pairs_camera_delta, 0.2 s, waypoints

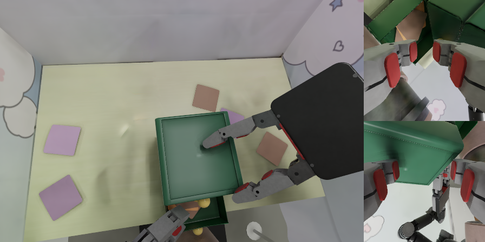R 93 105 382, -66 50 56, 44 86 -25, 106. L -2 258 459, 62 -23 75, 22 -86 -46, 37. Camera 629, 12 -27 -95

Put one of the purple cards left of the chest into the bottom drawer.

R: position x=+0 y=+0 z=+0 rotation rx=+0.1 ry=-0.1 rz=-0.1 grip=-1 | L: position x=-16 y=+0 z=-1 rotation rx=+0.5 ry=-2.3 rz=-4.5 grip=+4
